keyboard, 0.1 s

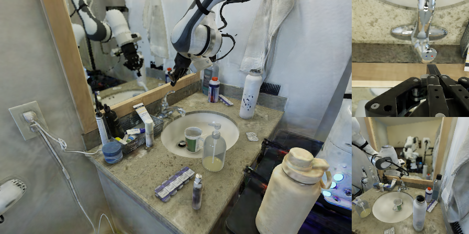R -15 302 843, -35 90 28, -62 0 -79, 0. Camera 497, 0 50 86, 100 1 0

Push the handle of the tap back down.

> a3 f1 w2
